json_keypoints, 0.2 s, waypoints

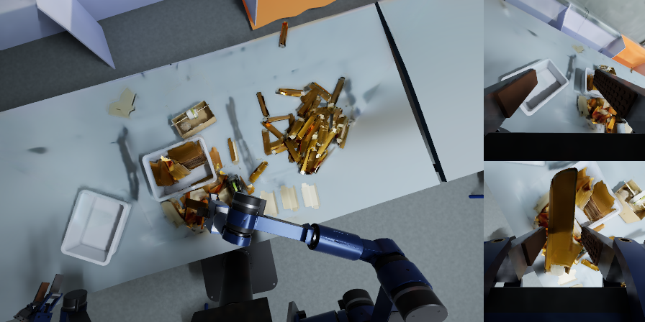R 432 1 348, 13 32 -94, 93 -38 0, 50. L 313 525 410, 78 0 -62, 28 -89 35, 74. Camera 515 -140 1133, 7 -2 -100, -20 -98 0
{"right": {"points": [415.6, -37.7, 460.7, 399.4, 14.1, 348.1, 463.8, -12.2, 348.3]}, "left": {"points": [218.8, 524.0, 484.6, 326.0, 482.3, 426.2, 299.2, 566.8, 393.3]}}

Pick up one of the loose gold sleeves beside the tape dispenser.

{"right": {"points": [403.6, -21.2, 486.6, 402.6, 22.8, 374.1, 429.2, 14.9, 374.2]}, "left": {"points": [218.7, 523.6, 484.5, 325.9, 482.0, 426.1, 299.2, 566.5, 393.4]}}
